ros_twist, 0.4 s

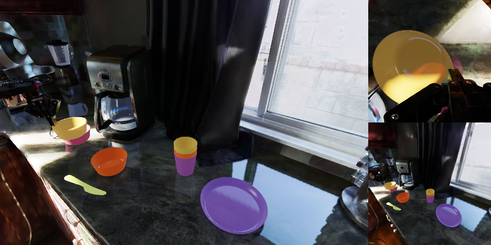R 392 405 121, 14 -17 -98, -69 69 -22, 2. Camera 209 -399 480, 68 56 -47, 64 -77 1

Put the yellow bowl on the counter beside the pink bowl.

twist: {linear: {x: -0.007, y: -0.094, z: -0.037}, angular: {x: 0.00, y: 0.00, z: -0.01}}
gripper: {position: 0.000}
